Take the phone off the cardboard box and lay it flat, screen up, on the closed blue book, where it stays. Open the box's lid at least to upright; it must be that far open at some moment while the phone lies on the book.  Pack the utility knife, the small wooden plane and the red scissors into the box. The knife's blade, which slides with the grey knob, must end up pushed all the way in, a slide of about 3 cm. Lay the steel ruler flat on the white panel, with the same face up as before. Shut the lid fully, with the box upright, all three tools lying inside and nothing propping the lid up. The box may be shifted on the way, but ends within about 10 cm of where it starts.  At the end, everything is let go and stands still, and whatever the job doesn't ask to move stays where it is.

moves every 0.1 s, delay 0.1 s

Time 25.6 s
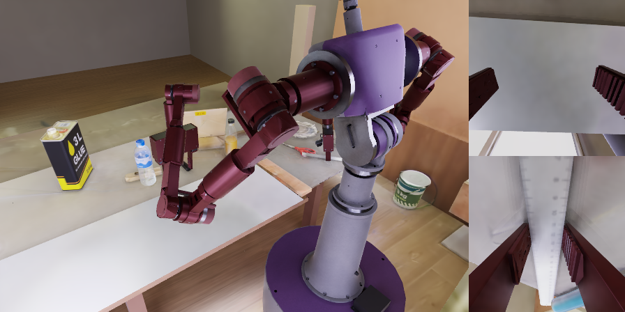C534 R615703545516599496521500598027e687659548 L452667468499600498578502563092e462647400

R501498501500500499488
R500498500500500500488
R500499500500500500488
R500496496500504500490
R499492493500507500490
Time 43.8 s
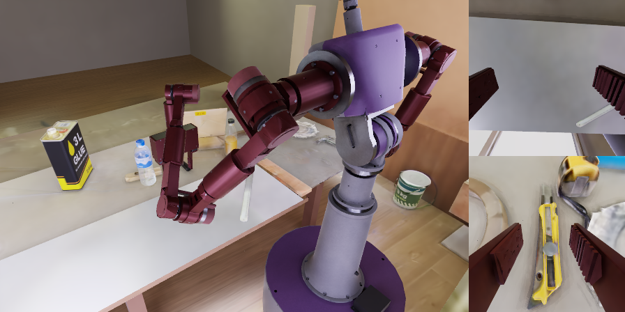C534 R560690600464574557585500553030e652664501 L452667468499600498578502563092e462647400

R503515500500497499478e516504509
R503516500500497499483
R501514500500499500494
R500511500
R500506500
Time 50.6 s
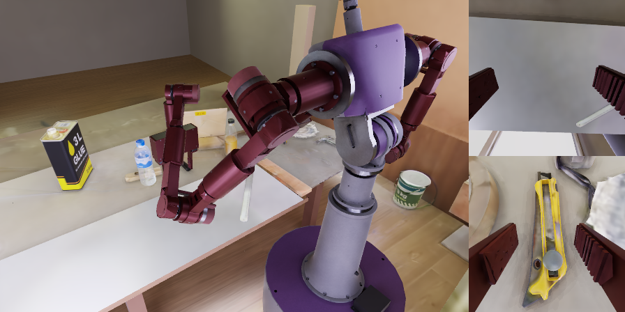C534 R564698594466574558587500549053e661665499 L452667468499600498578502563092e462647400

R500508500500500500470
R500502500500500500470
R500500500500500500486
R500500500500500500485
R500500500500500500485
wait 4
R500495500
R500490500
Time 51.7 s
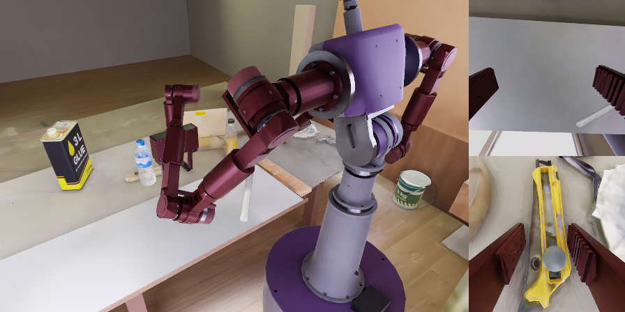C534 R565700594467574558587500549039e662665499 L452667468499600498578502563092e462647400

R500482500
R500477500
R499480500
R499485500
R500492500
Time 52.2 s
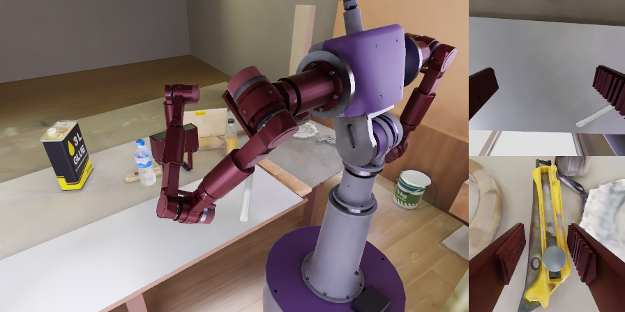C534 R565691594467574558587500550039e660665500 L452667468499600498578502563092e462647400

hold
hold
hold
R491498501500498500490
R483496501
R465491503500495500490
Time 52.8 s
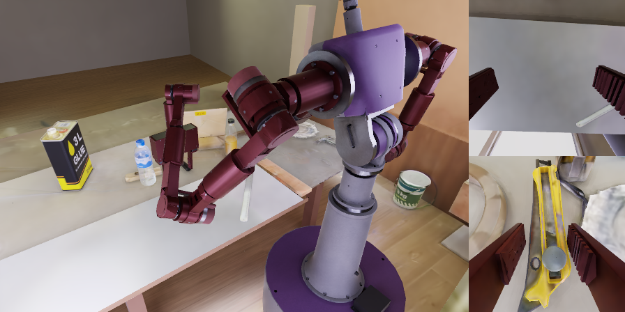C534 R563690594466574558586500551039e657665502 L452667468499600498578502563092e462647400

R449488504500491500490
R441485504500488501490e468497537
R441486504499487502490e471495541
R440484505500486502490
R441485505500485501490
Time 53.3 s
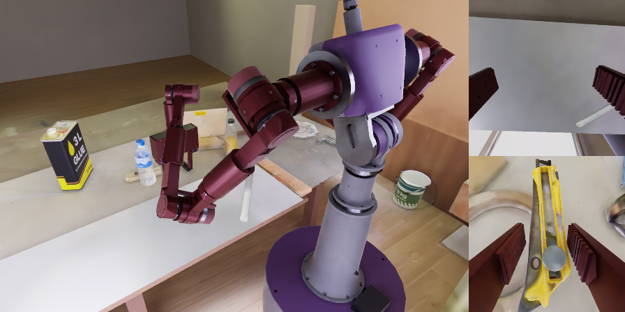C534 R532684596454574548573501568039e641662518 L452667468499600498578502563092e462647400

R440486504500484502490
R440486505500484502490e473484540
R439486505501483502490e472480541
R439485506503482503490
R441490505503482502490
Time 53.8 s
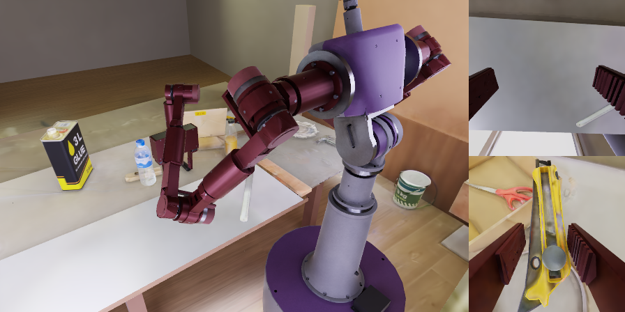C534 R500677599438572532547502588039e624653536 L452667468499600498578502563092e462647400

R439491506504482502490
R443501504505484502490
R447510502506486501490
R465512500504492501490
R481515493
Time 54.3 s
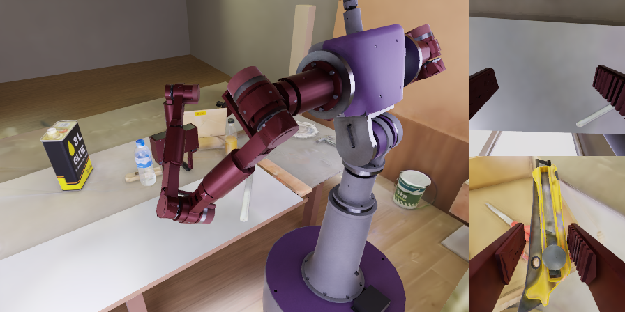C534 R474678601430568520522494597039e608640543 L452667468499600498578502563092e462647400

R493509498
R497501497
hold
hold
hold
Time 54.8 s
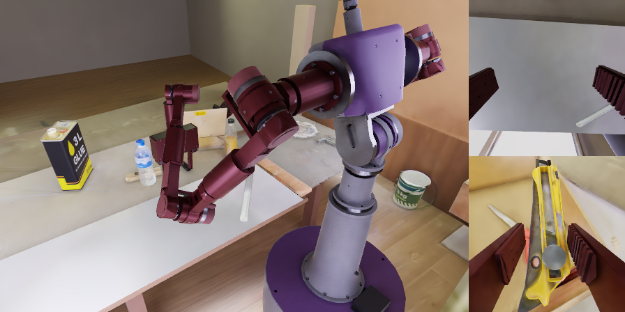C534 R471682600429568519521494598039e603636538 L452667468499600498578502563092e462647400

hold
R499508500
R497516500
R495524500
R494530498500500501490
R496523498e495495497
R498514499
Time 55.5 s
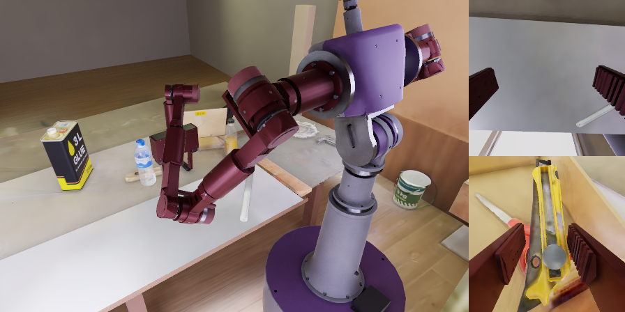C534 R469693600429568520521494598039e600634535 L452667468499600498578502563092e462647400

R498505499499500501515
R499502499499500500515
R500500500500500500506
hold
hold
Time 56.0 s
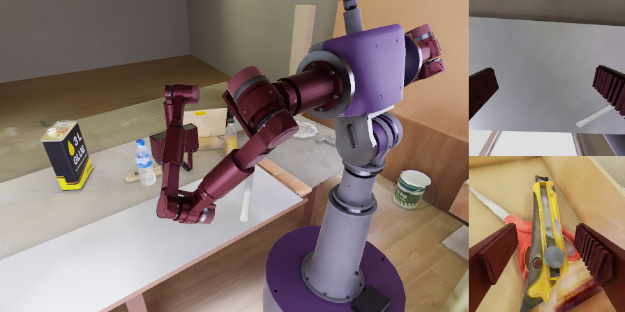C534 R468694600428567520521494598053e598632534 L452667468499600498578502563092e462647400

hold
hold
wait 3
R500493500 L497502506501496501500
R500485500 L495504511501493503500
R509471501 L490508522502486506491e493494504
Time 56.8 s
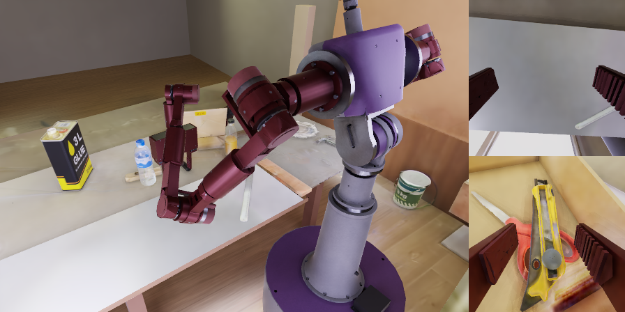C534 R468691600428567520521494597053e600634532 L451668469497600498574504567092e462647401

R518460501 L485511530504480508491e493494508
R536467502500504499500e522527486 L482512532505478509490
R550477503499507499500e533536488 L484512534505477509492
R558485505499509498500 L484512534505477509489
R558485506499510499500 L484513533505477510491
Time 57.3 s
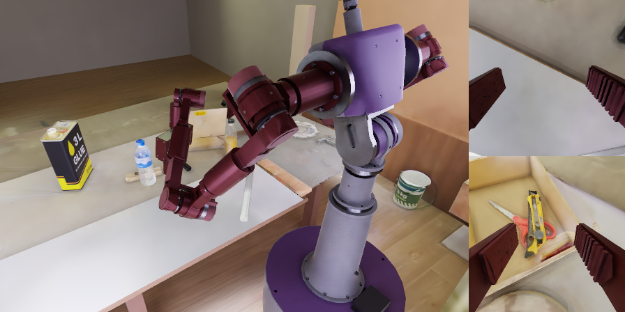C534 R488674602431568525530495595053e608644525 L442674486481598501538506592073e463647409

R557487504498511499500e533526493 L482515534505477510487
R559487505497513498500e537525502 L480518537506478511489e506499525
R560488507498514497500 L477521538505478511489e507497529
R558488505497515497500 L475522537503477511491
R555487504497513497500e527514506 L474522533502477509500
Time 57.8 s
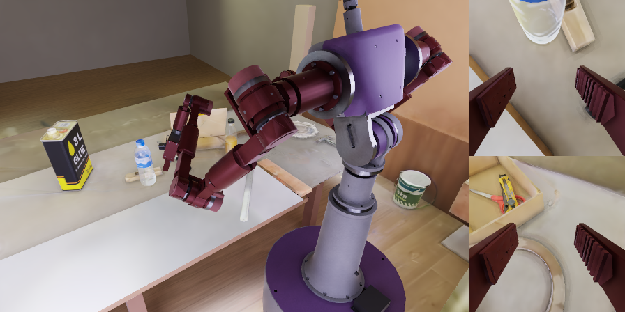C534 R517667605440571537551498586053e621654521 L431684503462593498498502600056e467647421

R553488504497511498500e531515516 L475520532502479508500
R541492505499507498500 L481514524502485506500
R525495503499503499500 L488507515503491504500
R511497501e509503508 L494504507502496502500
R503499501e506502508 L499501502
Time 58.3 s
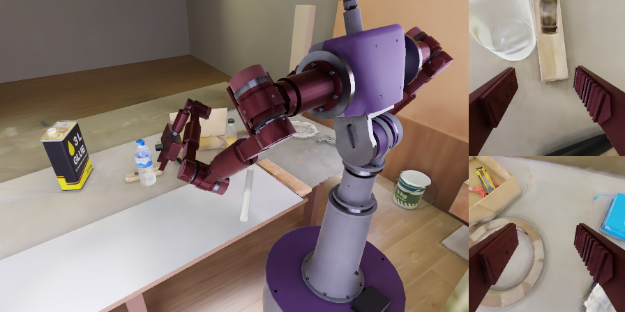C534 R537663606448574542563500578053e630658522 L421692516454588489469495595054e471644436

hold
hold
hold
L494504501498496498495
L489509502497493496495
L489509503498493496493
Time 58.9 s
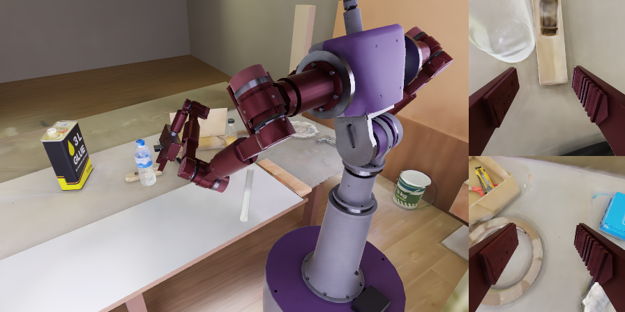C534 R537663606448574542562500578053e632659524 L419694516457589485464499593050e471642439

L491508502498494496494
L495510501499497498500
L499514501
L500511501
L500509500
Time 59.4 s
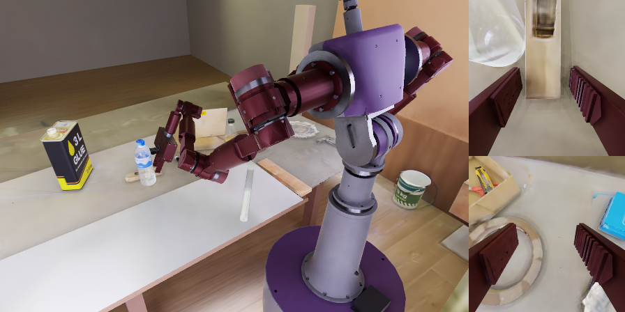C534 R537663606448574542562500578053e632659524 L416698517460590482460501591045e471639444

L500504500500500500475
L501501500500500500475
L501500500500500500488
L500500500500500500488
L500500500500500500487
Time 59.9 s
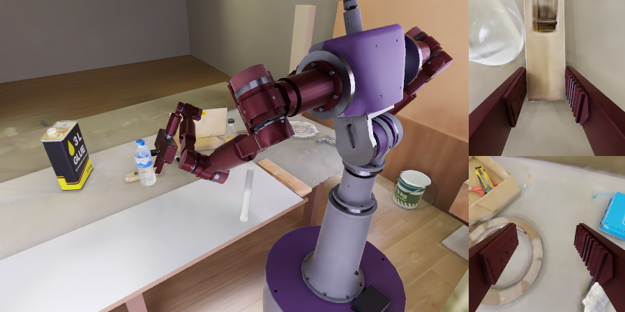C534 R537663606448574542562500578053e632659524 L416700517460590482460501591033e471639444

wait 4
L500496500
L499491501
L499488502
L499487502
L499492501
L499498501
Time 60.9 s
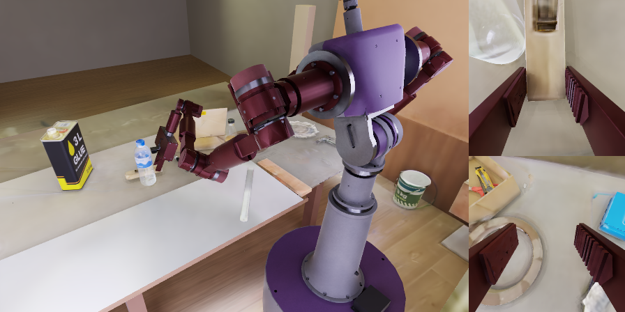C534 R537663606448574542562500578053e632659524 L417696518461590482460501592033e471639444

hold
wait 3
L501494503503501497490
L501488506506501495490
L500475515510503489490
L500463522514506484490
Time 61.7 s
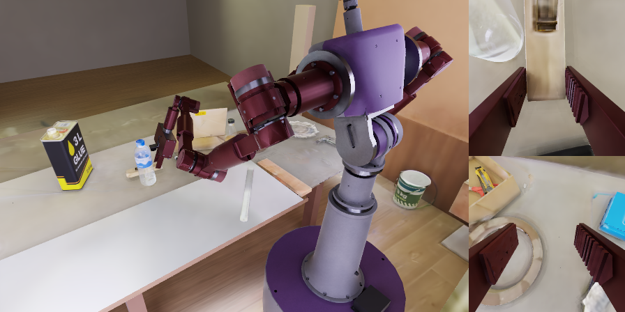C534 R537663606448574542562500578053e632659524 L417693520467594488462498592033e469637444

L497459530511511485490
L496461534507516487490
L496469534503521494490
L496479530501524499490
L497486527500525501490
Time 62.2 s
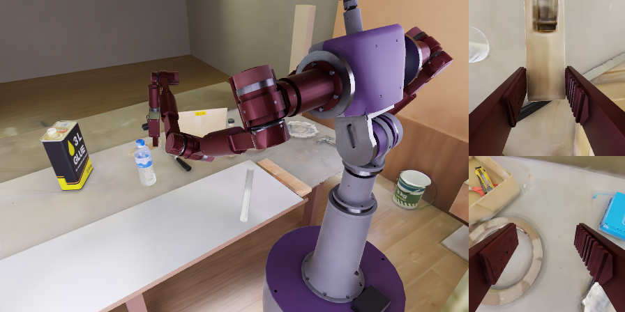C534 R537663606448574542562500578053e632659524 L415673537487599508494491599033e461625451

L498490524501526502490
L501493522501526502490
L501492523501525502490
L502494521501525502490
L503495521502525502490
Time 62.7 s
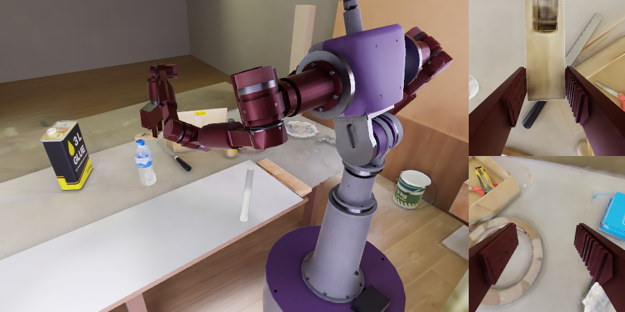C534 R537663606448574542562500578053e632659524 L416670549490598515543491590033e460617457

L505497522502525503490
L507497522502525503490
L510499522502525503490
L513500523502525504490
L520503524502526505490
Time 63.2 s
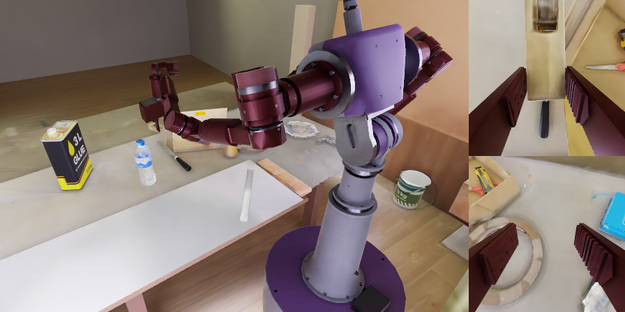C534 R537663606448574542562500578053e632659524 L420669561493597523581492558033e462614461

L525505525502526505490
L531510522501524505490
L536513521501523505490
L529511513500516503490
L520509505498509501490
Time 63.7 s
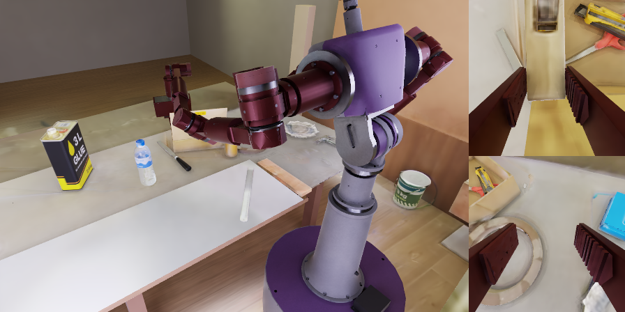C534 R537663606448574542562500578053e632659524 L434673571496596527598498521033e466614465

L510505502499505500490
L503500501
hold
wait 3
L500507501
L500514501500499500490
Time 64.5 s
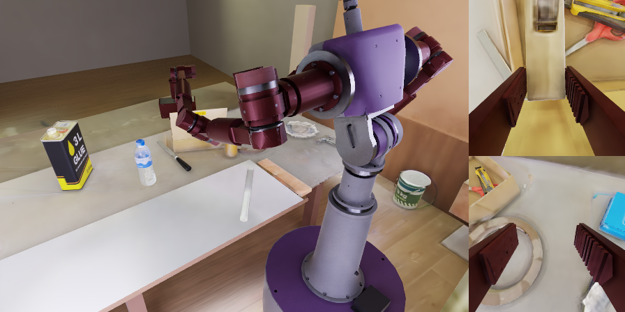C534 R537663606448574542562500578053e632659524 L438676572497596527599499515033e469615466

L501523501
L501529501500498500490
L501530501
L501530501499498501490
L502521501
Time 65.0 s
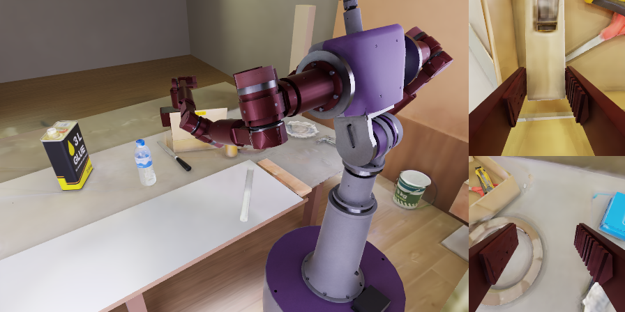C534 R537663606448574542562500578053e632659524 L438690573496596526598500518033e472617467

L502513501
L500506500500500500517
L500501500500500500517
L500500500500500500507
hold
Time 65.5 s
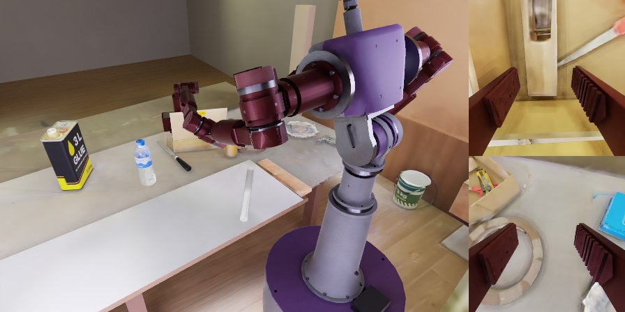C534 R537663606448574542562500578053e632659524 L438693573495596526598500518049e473618468

hold
hold
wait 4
L500492500
L500484500
L501466499
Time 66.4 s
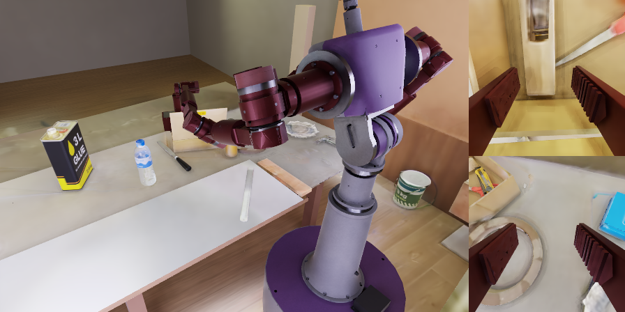C534 R537663606448574542562500578053e632659524 L439690573495596526598500518049e472618466

L500450497
L501443494507499501500
L503441491513499502500
L507441484516500503500
L509443480517498504500
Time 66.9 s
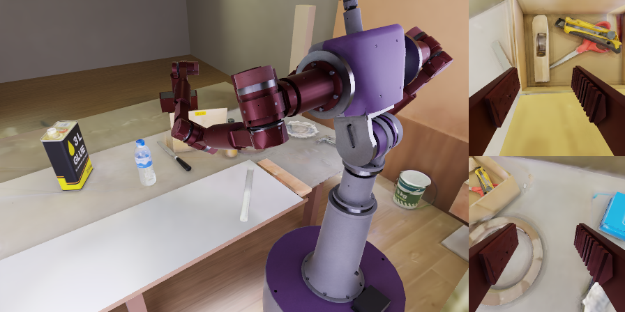C534 R537663606448574542562500578053e632659524 L440658570492591542598500519049e465623455

L516448475518498504500
L519452470519499504500
L523459463519499504500
L527465459519498504500
L529488455518499504500
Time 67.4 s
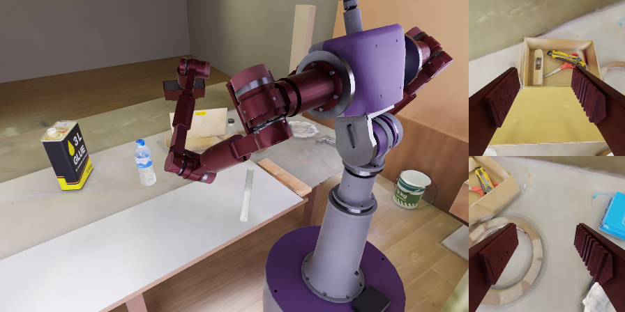C534 R537663606448574542562500578053e632659524 L452633553484570570598500522049e465640430

L528508452517499504500
L519533463512499502500
L512551476507500500500
L505542492
L500525505
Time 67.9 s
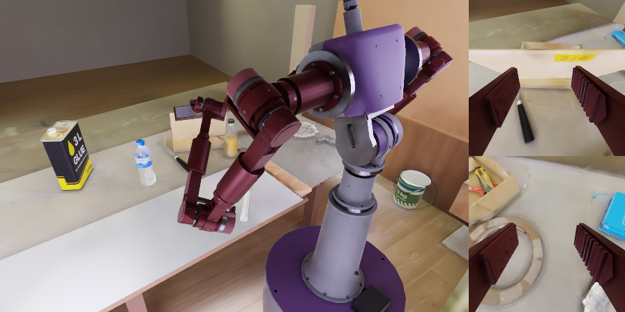C534 R537663606448574542562500578053e632659524 L460649538481554582597499523049e476655401

L498510506
L499502501
hold
hold
L499497507
L497494514499500501500
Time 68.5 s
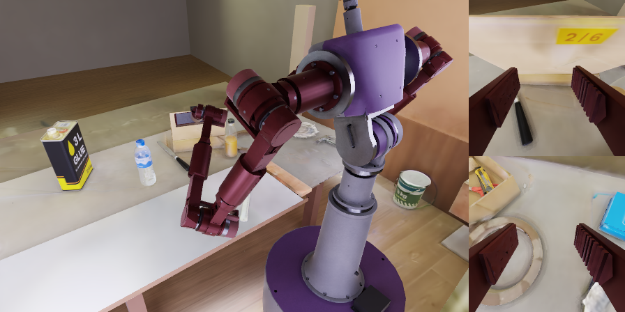C534 R537663606448574542562500578053e632659524 L459650541481554582597499524049e477655402

L493487529
L490481542
L489482550500501500500
L489487553499501500500
L488495555
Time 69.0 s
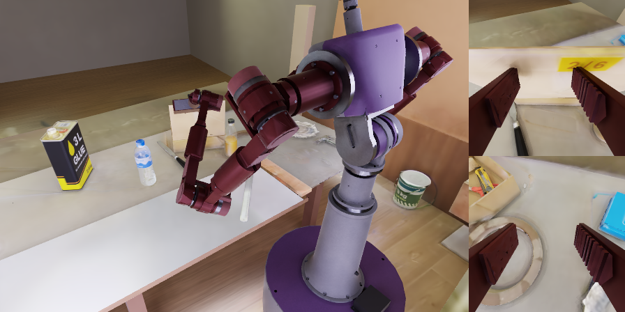C534 R537663606448574542562500578053e632659524 L454644562481556581597500523049e472649421

L488501555499500500500
L489511552
L489517550e507485537
L490527546499500500500
L492532541
